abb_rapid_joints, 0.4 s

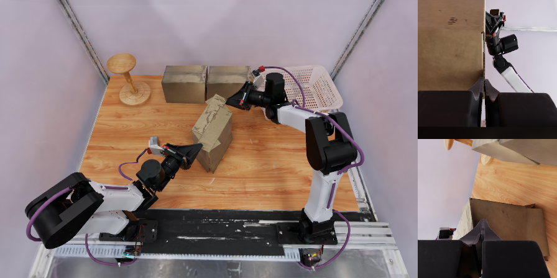R joints 15 116 75 22 -45 51, 466 -40 170, 47 85 -24, 27 -39 -88, 0. L joints -43 75 7 69 -11 -89, 254 69 183, 85 -52 0, 0 0 100, 2. Camera -117 14 859, 51 2 -86, 2 -100 -2
T_ROB_R: MoveAbsJ [14.9,116.4,75.0,21.9,-44.8,50.7], vmax, fine, tool0;
T_ROB_R: g_MoveTo 0.0;
T_ROB_L: MoveAbsJ [-43.0,75.4,7.1,68.6,-11.4,-89.3], vmax, fine, tool0;
T_ROB_L: g_MoveTo 2.1;

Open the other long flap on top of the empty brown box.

T_ROB_R: MoveAbsJ [16.3,112.8,78.5,15.7,-43.3,51.1], vmax, fine, tool0;
T_ROB_L: MoveAbsJ [-43.5,75.3,7.2,68.3,-12.3,-89.5], vmax, fine, tool0;
T_ROB_L: g_MoveTo 0.0;
